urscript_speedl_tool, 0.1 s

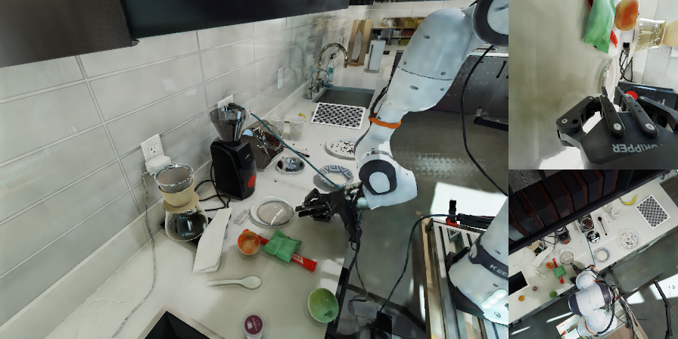R 140 592 621, -84 49 23, -47 -87 15, 22. Camera 640, -2 55 83, 100 3 0

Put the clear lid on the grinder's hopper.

speedl(in_tool([-0.001, -0.004, 0.029, 0.00, 0.00, 0.00]), a=5)
rq_move(190)
